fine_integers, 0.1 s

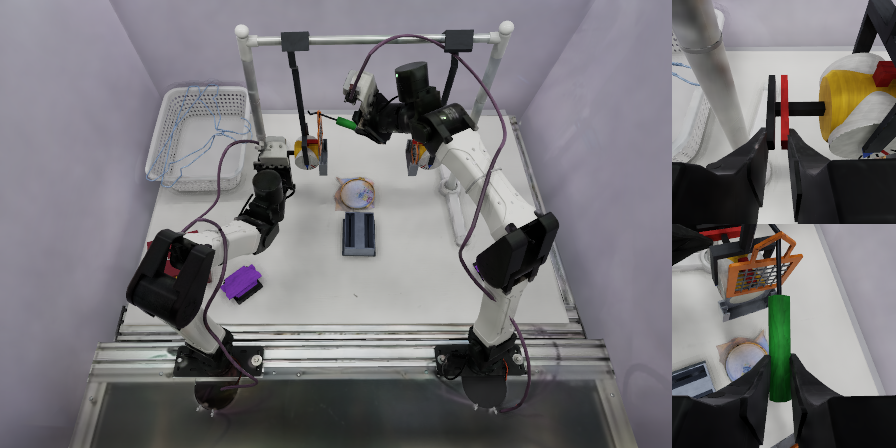R 442 -20 312, 50 72 -49, 86 -35 36, 17. L 446 171 185, 100 0 -7, 0 -100 1, 17. Camera -177 35 956, 50 0 -87, 0 -100 0
44184,-1985,31150,-19207,-15985,-14119,1654,44630,17129,18458,22956,145,21349,1687

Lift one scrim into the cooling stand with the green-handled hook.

43802,-3740,33787,-19360,-16119,-13811,0,44644,17106,18448,22972,146,21317,0
